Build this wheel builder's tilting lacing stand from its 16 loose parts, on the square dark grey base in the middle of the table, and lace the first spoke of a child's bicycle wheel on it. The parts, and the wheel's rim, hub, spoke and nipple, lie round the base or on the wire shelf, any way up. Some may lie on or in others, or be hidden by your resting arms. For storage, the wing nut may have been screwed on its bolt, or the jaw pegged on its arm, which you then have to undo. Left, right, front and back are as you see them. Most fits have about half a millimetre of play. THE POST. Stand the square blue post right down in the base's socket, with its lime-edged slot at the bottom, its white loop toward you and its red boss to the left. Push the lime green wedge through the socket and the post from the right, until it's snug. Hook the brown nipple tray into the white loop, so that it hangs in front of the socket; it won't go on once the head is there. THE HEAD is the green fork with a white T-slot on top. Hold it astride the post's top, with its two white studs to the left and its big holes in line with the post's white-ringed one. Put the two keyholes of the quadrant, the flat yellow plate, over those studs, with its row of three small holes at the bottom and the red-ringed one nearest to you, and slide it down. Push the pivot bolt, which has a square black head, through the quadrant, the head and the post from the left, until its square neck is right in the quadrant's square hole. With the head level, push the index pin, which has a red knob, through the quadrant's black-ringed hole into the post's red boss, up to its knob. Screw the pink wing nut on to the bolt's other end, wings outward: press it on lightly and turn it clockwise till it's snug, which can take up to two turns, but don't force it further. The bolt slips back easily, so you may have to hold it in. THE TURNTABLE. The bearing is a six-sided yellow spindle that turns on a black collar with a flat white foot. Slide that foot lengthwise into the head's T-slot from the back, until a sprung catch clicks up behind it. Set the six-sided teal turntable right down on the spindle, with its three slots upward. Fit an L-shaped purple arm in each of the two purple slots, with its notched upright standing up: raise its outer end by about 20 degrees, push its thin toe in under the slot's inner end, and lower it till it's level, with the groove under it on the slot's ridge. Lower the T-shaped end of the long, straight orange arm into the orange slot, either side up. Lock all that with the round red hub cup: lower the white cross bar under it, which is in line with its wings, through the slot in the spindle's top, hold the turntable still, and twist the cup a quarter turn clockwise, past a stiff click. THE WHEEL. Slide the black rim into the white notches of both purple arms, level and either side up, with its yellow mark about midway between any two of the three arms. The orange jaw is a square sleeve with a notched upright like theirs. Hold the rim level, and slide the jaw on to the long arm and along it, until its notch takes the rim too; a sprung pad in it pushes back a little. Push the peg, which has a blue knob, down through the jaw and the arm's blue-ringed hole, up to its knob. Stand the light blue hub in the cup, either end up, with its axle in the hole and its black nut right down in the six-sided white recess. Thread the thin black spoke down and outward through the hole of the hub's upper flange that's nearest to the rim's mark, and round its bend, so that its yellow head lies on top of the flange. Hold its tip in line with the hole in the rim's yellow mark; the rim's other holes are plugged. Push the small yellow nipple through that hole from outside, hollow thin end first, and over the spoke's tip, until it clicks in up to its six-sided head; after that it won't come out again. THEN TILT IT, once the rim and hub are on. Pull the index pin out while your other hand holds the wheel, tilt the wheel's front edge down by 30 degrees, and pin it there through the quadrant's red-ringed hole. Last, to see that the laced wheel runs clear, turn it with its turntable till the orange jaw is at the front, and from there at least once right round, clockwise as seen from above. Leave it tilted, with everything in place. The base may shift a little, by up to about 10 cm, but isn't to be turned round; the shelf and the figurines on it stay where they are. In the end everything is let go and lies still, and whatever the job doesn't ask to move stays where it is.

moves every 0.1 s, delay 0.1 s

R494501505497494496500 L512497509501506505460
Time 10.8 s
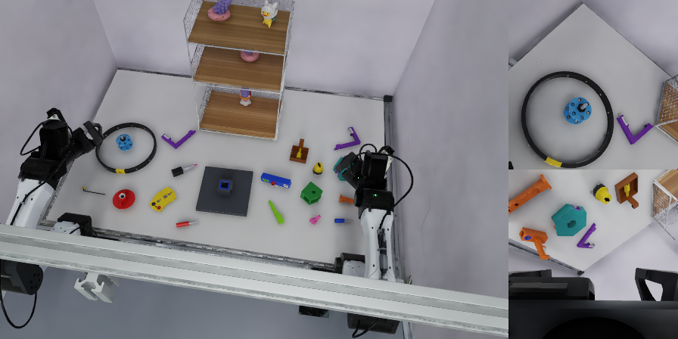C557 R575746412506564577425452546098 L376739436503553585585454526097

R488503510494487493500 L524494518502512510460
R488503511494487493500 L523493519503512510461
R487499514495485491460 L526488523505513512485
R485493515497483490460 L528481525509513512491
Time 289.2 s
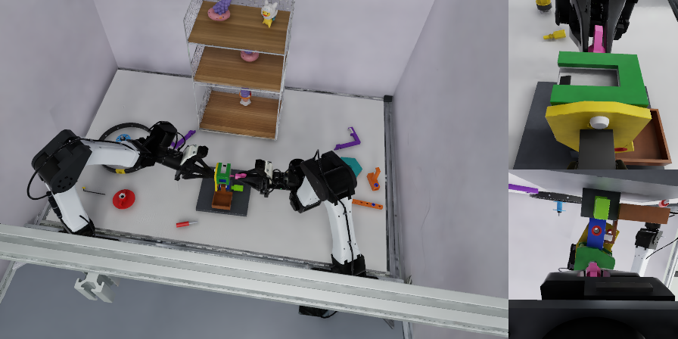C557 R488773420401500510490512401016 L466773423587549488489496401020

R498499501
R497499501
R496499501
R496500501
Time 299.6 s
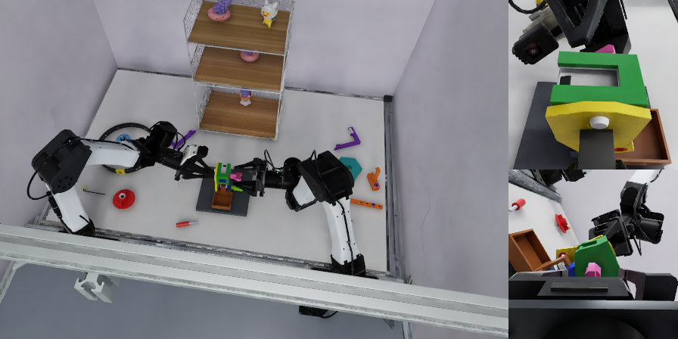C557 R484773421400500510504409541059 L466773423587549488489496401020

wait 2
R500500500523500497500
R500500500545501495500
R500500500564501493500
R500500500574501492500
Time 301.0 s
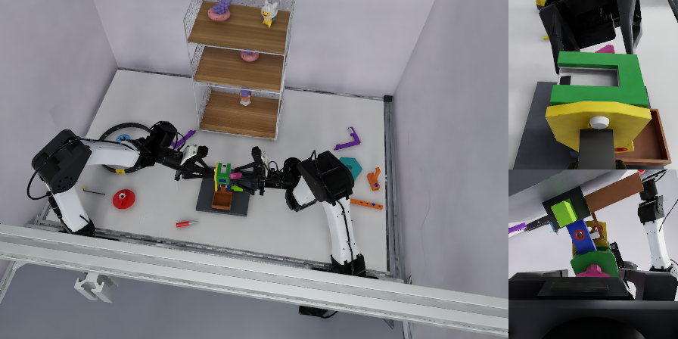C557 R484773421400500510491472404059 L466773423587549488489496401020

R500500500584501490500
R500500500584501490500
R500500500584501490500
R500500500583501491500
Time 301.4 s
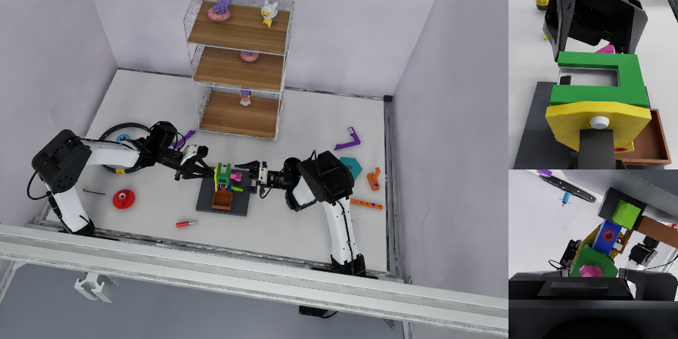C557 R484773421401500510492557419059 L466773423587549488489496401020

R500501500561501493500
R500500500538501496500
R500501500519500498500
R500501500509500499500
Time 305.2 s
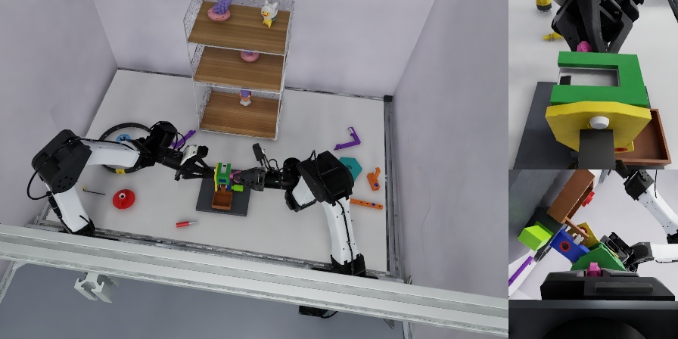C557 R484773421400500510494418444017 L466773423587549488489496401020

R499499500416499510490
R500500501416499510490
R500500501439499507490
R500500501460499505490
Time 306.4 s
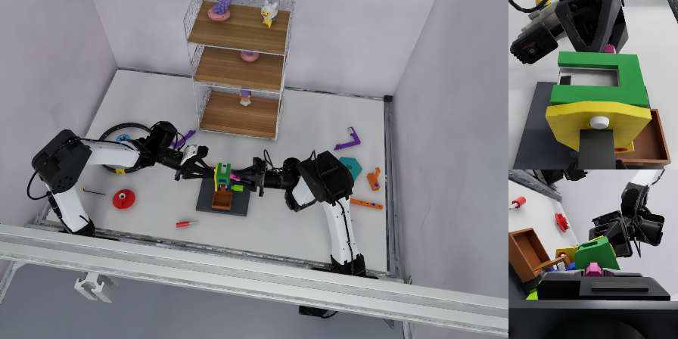C557 R484773421400500510504408539037 L466773423587548488489495401020

R500499500505500500507
R500498500505500500500
R500498499505500500500
R500498500505500500500
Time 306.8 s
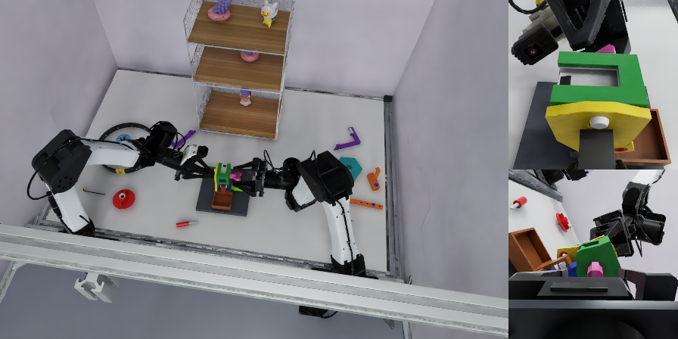C557 R484773421400500510504408539059 L466773423587549488489495401020

R500498500504500500500
R500498500525500498500
R500498500547500495500
R500498500565500493500
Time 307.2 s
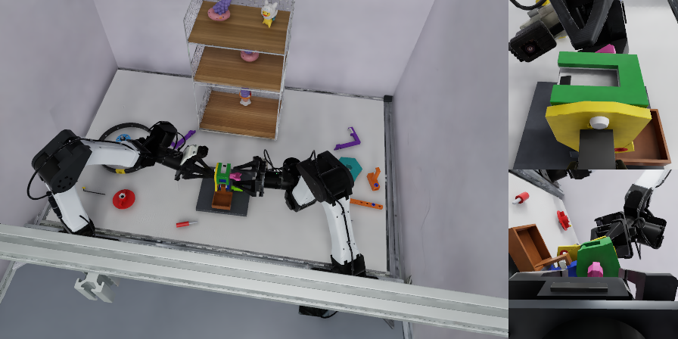C557 R484773421400500510503404529059 L466773423587549488489495401020

R500498500575501492500
R500498500579501491500
R500498500582501491500
R500498500584501491500
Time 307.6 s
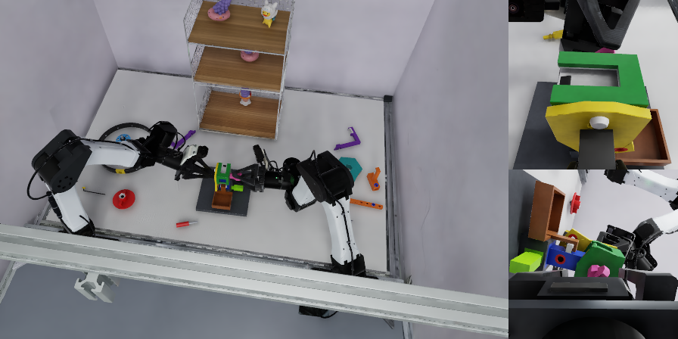C557 R484773421400500510496407464059 L466773423587549488489495401020

R500498500584501491500
R500498500584501491500
R500498500584501491500
R500498500585501491500
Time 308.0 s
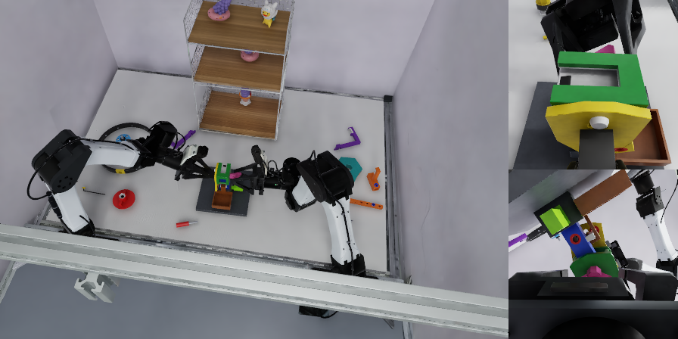C557 R484773421400501510491459409059 L466773423587549488489495401020

R500499500585501491500
R500499500584501491500
R500499500584501491500
R500500500584501491500
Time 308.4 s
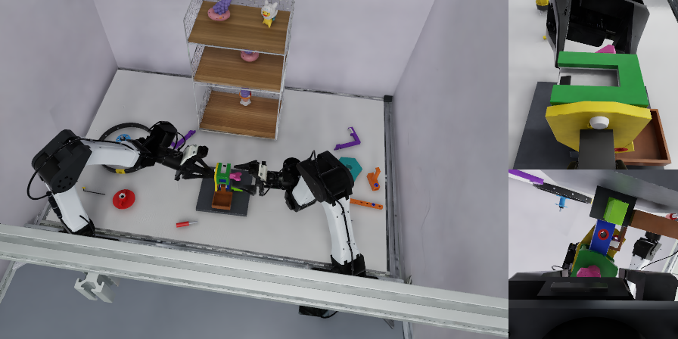C557 R484773420401500510491537407059 L466773423587549488489495401020

R500500500583501490500
R500500500561501493500
R500500500538500496500
R501501500518500498500
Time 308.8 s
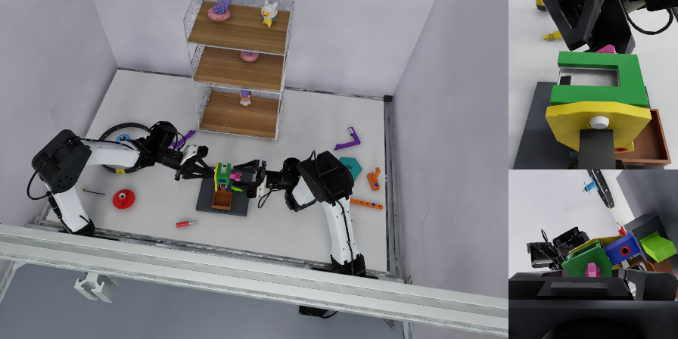C557 R484773421401500510495589455059 L466773423587549488489495401020

R500500500508500499500
R500501500503500500500
hold
R500500500499500500460
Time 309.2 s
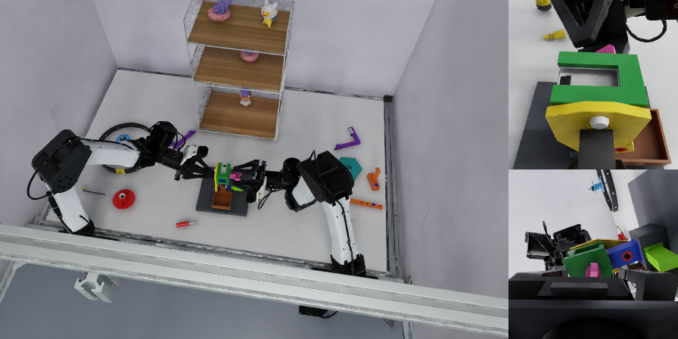C557 R484773421401500510496594466059 L466773423587549488489495401020

R500501500499500500460
R500501500498500500460
R500502500498500500479
R500500500499500500484
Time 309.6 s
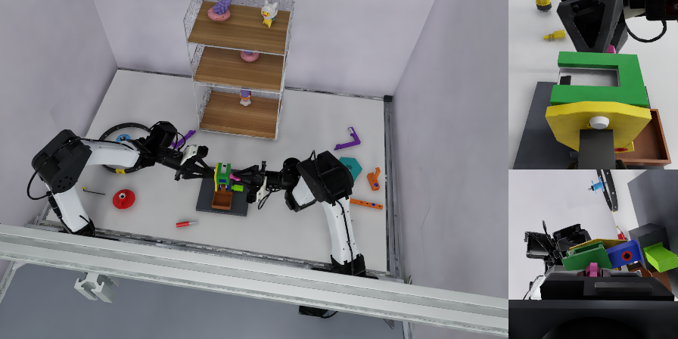C557 R484773421401500510496594466017 L466773423587549488489495401020

R500500500499500500485
R500500500499500500485
R500500500482500502490
R500500500464500504490
R500500500448499506490
R500500500438499507490
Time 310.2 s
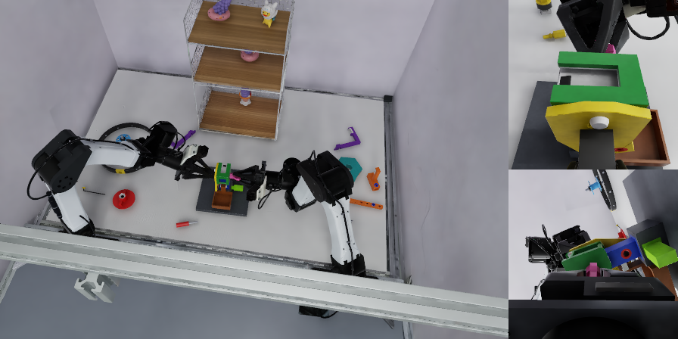C557 R484773421401500510495589454017 L466773423587548488490494401020

R500500500450499506490
R500500500465499504490
R500500500477500503490 L500500501503501500490
R500500500483500502490 L500500501504502500490
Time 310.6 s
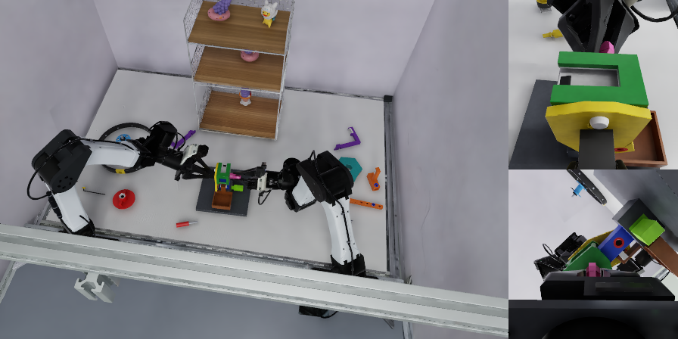C557 R484773421401500510492567427017 L466773423587548488491492401020

R500500500486500501490 L500500501504502500490
R500500500483499502490 L500500501505502500490
R500500500478499502490 L500500501505502499490
R499500499475499503490 L500500501505502499490
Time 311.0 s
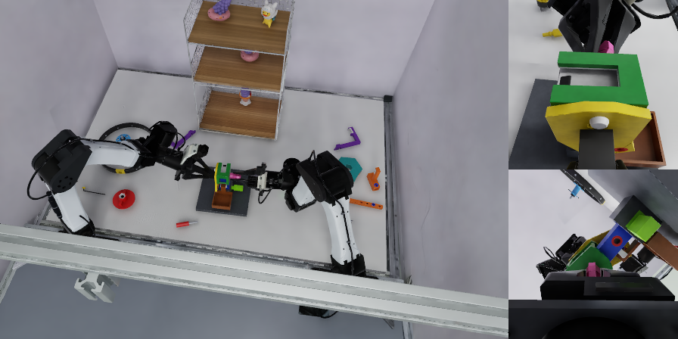C557 R484773421401500511491562422017 L466773423587548488491490401020

R500500500500500500490 L500500501506502499490
R500500500500500500490 L500500501506502499490
L500500501506503499490
L500500501506502499490
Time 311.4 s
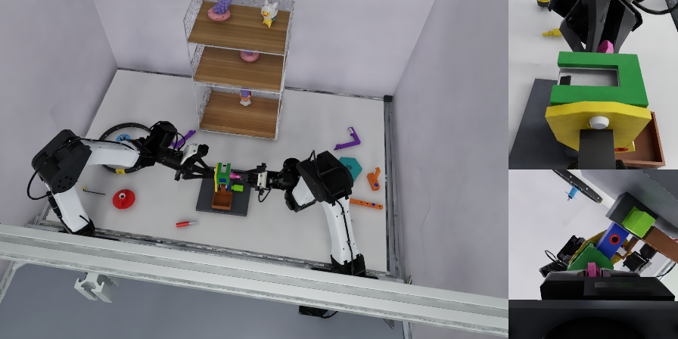C557 R484773421401500511491556418017 L466773423587548488492490401020

R500500500501500500518 L500500500502501500490
R500500500501500500518 L500500499499500500490
R500500499502499500517 L499502497499501501518
R500499498503499500500 L498503495499502501518
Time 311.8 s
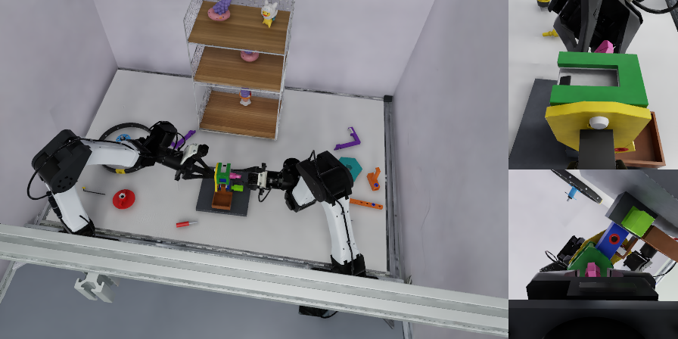C557 R484773421401500511491555417033 L466773423587548488491490401020

R507499497504498500500 L485496493500504501517
R514499496504498500500 L469491494499504502500
R517499495504499500500 L463490495499504502500
R523501496503500499500 L456482493501502502500
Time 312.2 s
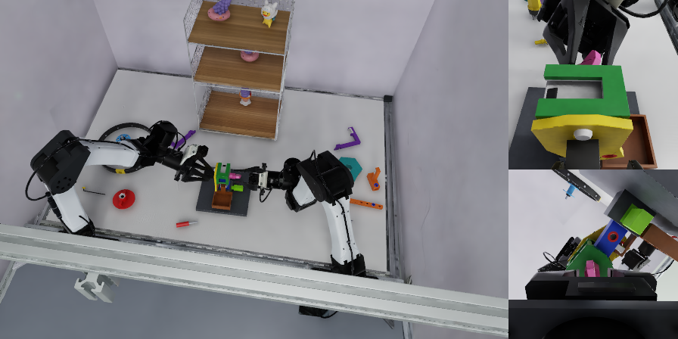C557 R485773420400499509492556417034 L465770421587546485487493401037

R524500496 L455482486501502502500
R521497497504500500500 L458490483500501504500
R514495499504501500500 L462509472496495511500
R507493499505501500500 L467529462492489519500
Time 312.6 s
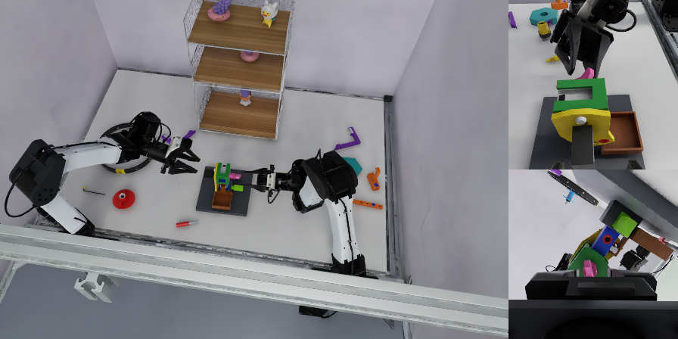C557 R491775420400500510492554416034 L457758420590542487484503401037

R504493499504501500500 L472538466490488520500
R503493499504501500500 L473542467490485522500
R503493499504501500500 L471545474490482523500
R503493499504501500500 L470548476490481524500
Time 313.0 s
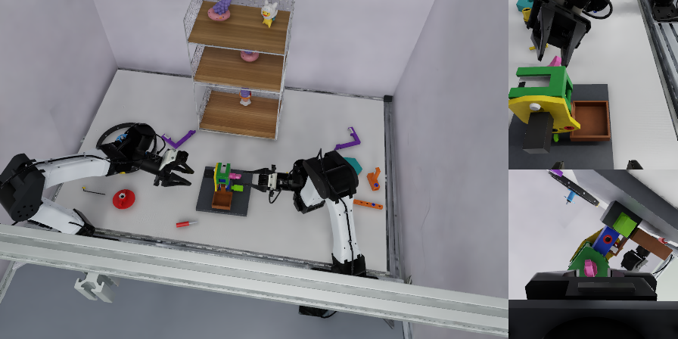C557 R491775420400500510492554416034 L453760409586550490488500401037

R503493499504501500500 L468547472492483523494
R503494499504501500500 L465546474494483522494
R502497500503500500500 L462546474495484521500
R502500501 L468538482496489517500
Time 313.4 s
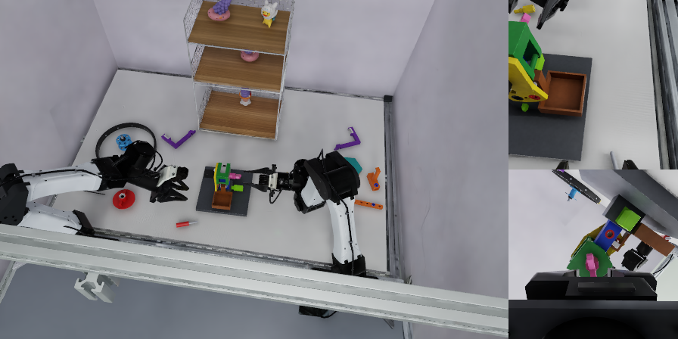C557 R492773419401500510492557418034 L449768397579561495497496400032

R502502501 L476529491496493512500
L479528502496492512500
L478529506496490513500
L469538499498486515500
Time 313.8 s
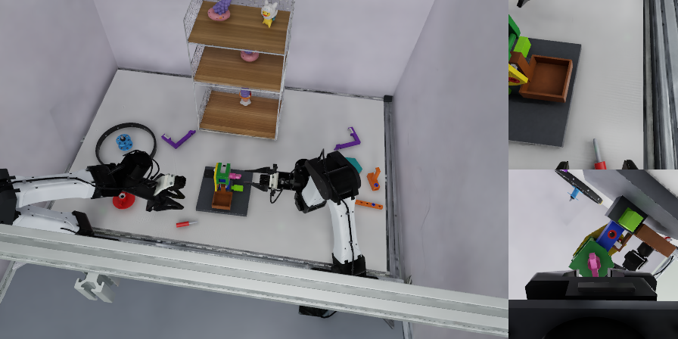C557 R492773420401500511491557419034 L448768394578562496499495400032

L462544491499483517500
L458547486500482518500
L462544491500483516500
L467543500500484515500
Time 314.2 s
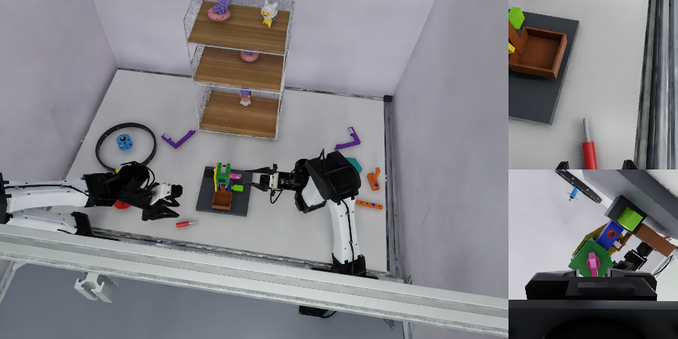C557 R492773420401500510491557419034 L443774389575566502506496400032

L469544504500486515500
L473540504500489513500
L477533504501491510500
L479529505501492509500
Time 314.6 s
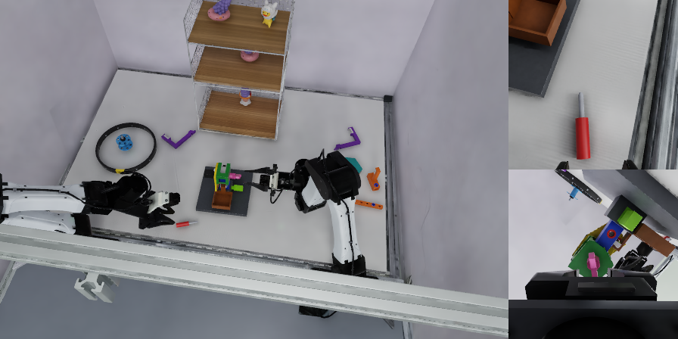C557 R492773420401500510491557419034 L439781387570571506512496401032

L480527504502492508500
L481525504502493508500
L481526504502493508500
L481524506501493508500
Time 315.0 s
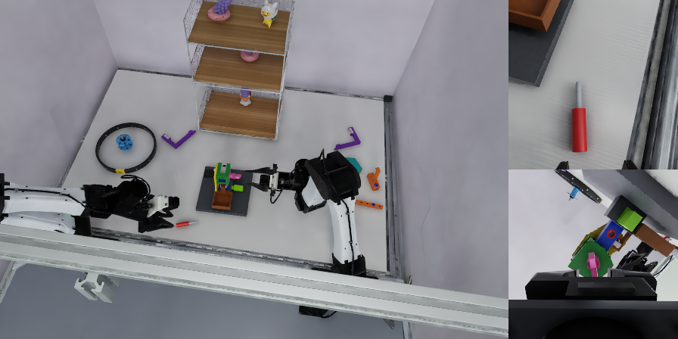C557 R492773420401500510492557418034 L438784386568573507514497401032

L482522507501493507500
L482520507501493507500
L483520507501494507500
L483519506501494508500
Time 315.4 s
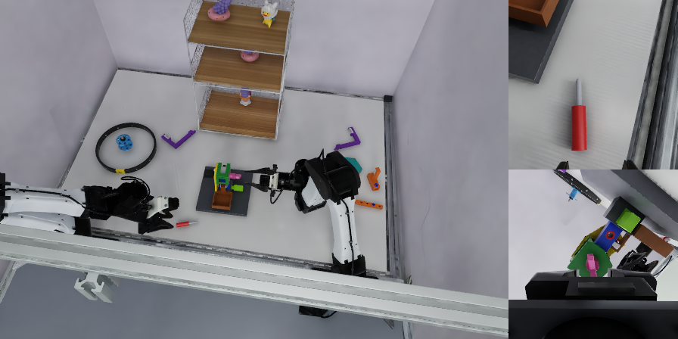C557 R492773420401500510492557418034 L438785386568573508515497401032

L483519506501494508500
L484517506501495507500
L487513504500497506500
L491508502500498504500
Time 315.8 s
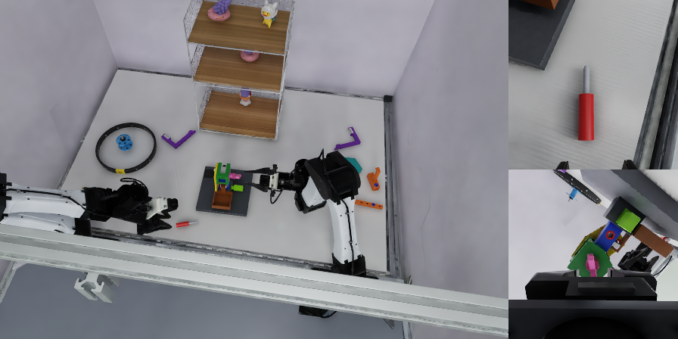C557 R492773420401500510492557418034 L435788387565575511518499402032

L495504501
L497502501
hold
hold
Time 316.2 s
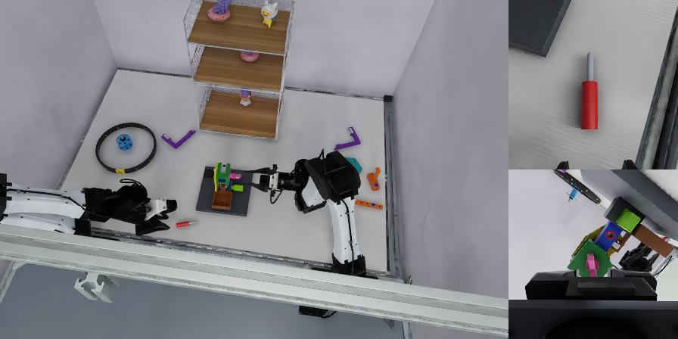C557 R492773420401500510492557418034 L433789387563577512519499402032

hold
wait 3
L509504502500501498500
L515507504501501497500
L520509505501501496500
